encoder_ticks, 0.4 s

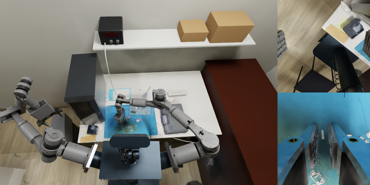R joints -9 114 16 -44 74 79 10, 308 104 2, 0 0 -100, 93 -36 0, 13. L joints 29 29 77 114 -137 -143 48, 199 502 325, -4 -3 -100, 68 -73 0, 81. Camera -134 -25 1243, 51 -1 -86, 0 -100 2
1951,3349,2233,1553,2888,2945,2163,13,2379,2377,2926,3347,493,419,2592,81

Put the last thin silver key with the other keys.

1950,3351,2232,1555,2888,2945,2163,0,2379,2377,2926,3347,493,419,2592,81
